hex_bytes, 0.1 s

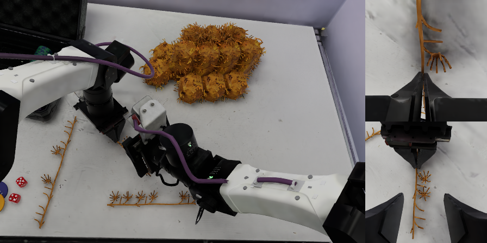R -13 640 285, -63 48 61, 69 -1 72, 55. L -79 698 329, 0 100 -2, 72 2 69, 3. Camera 717, 11 87 48, 99 -13 0

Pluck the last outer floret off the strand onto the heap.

7AD80383E7FD7F07FB650800800800800800800FFF
